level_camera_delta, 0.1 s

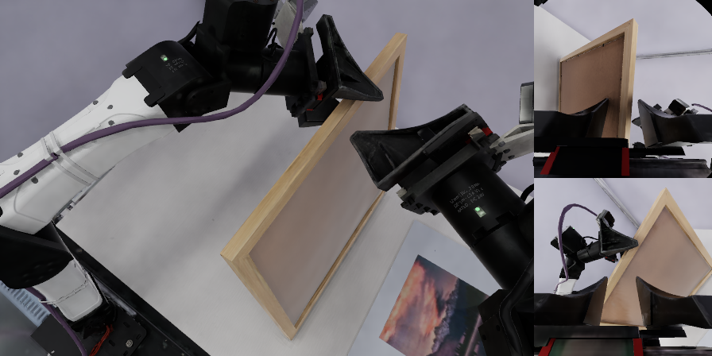R 129 330 210, -34 18 92, 69 71 12, 58. L 124 370 305, 93 31 19, 34 -92 -17, 63. Camera 756, 0 89 45, 100 0 0

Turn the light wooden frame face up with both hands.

R500501498500499500500 L491492495503503498501
